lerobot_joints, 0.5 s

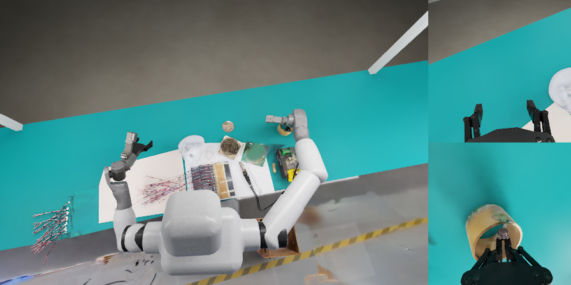R joints 83 43 -120 -41 22 8 43, 591 -494 70, 34 -15 -93, 92 -15 37, 5. L joints 7 26 -19 -116 -10 56 -33, 469 337 170, 79 -21 -58, -26 -96 -1, 72. Camera 55 -49 1254, 34 0 -94, -3 -100 -1
{"right_j1.pos": 83.0, "right_j2.pos": 43.4, "right_j3.pos": -119.9, "right_j4.pos": -41.1, "right_j5.pos": 21.7, "right_j6.pos": 7.5, "right_j7.pos": 42.6, "right_grip.pos": 7, "left_j1.pos": 7.5, "left_j2.pos": 26.4, "left_j3.pos": -19.0, "left_j4.pos": -116.4, "left_j5.pos": -9.8, "left_j6.pos": 56.4, "left_j7.pos": -33.5, "left_grip.pos": 100}

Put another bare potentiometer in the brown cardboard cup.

{"right_j1.pos": 78.7, "right_j2.pos": 39.2, "right_j3.pos": -119.2, "right_j4.pos": -32.5, "right_j5.pos": 22.9, "right_j6.pos": 4.0, "right_j7.pos": 42.3, "right_grip.pos": 0, "left_j1.pos": 7.5, "left_j2.pos": 26.4, "left_j3.pos": -19.0, "left_j4.pos": -116.4, "left_j5.pos": -9.8, "left_j6.pos": 56.4, "left_j7.pos": -33.5, "left_grip.pos": 100}
